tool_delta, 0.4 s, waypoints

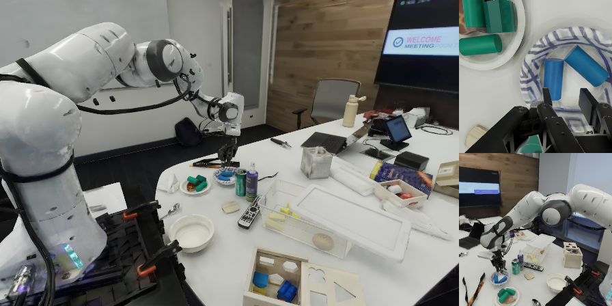R -22 531 972, -16 98 -12, 61 19 77, 35. Camera 628, 0 43 90, 100 1 0

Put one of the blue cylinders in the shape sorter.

R496500573502495502499
